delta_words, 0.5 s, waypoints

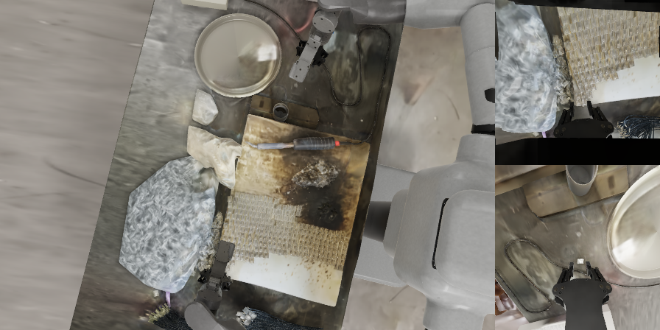R 179 1306 411, -8 99 -15, -90 0 44, 31. L -84 1297 -206, 5 98 17, 95 0 -30, 33. Camera 1312, 0 100 8, 100 0 0

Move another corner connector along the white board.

R right 0 tipaway 0 close 1 L right 1 down 2 tipaway 0 close 9
